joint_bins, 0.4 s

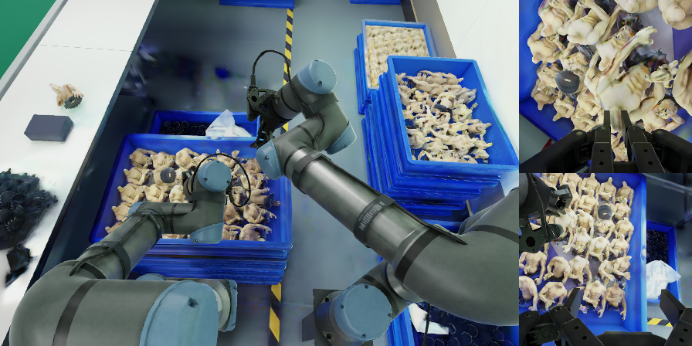R joints -52 -86 -115 -43 107 -58, 460 34 870, 15 49 -86, 97 9 23, 87. L joints -89 -79 -150 -25 115 66, 332 240 691, 23 43 -87, -83 -37 -40, 14. Camera -92 -14 1600, 50 2 -87, 5 -100 0

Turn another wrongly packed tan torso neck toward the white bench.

128 128 128 128 128 128 254 125 112 124 147 132 130 1
